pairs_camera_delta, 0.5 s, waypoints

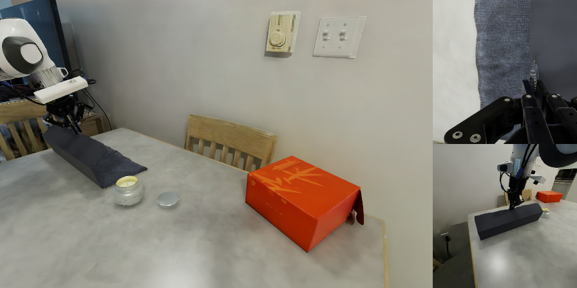R -498 -50 761, 14 80 58, -62 53 -58, 9. Camera 419, 2 -91 -41

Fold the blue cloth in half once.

position x=+59 y=+45 z=+110 rotation rx=+7.0 ry=+2.4 rz=-5.3 grip=-9
